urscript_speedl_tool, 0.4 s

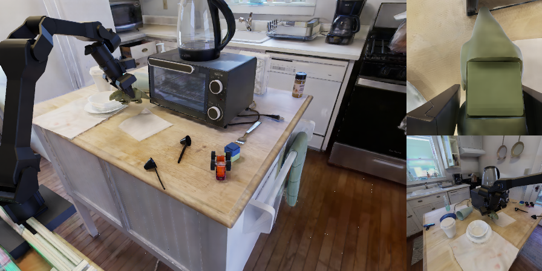R -287 332 807, 34 93 17, 63 -9 -77, 38. Camera 419, -1 55 84, 100 2 0

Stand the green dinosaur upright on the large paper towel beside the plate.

speedl(in_tool([0.006, 0.014, -0.047, -0.01, -0.02, -0.40]), a=5)
rq_move(160)
